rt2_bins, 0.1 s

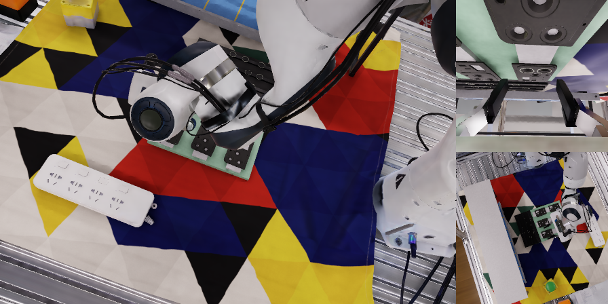R 516 -98 37, 1 -74 -67, 100 3 -2, 65. Camera 399 423 743, -1 -49 -87, -94 -30 18

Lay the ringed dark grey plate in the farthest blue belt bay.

0 128 128 128 127 129 128 47
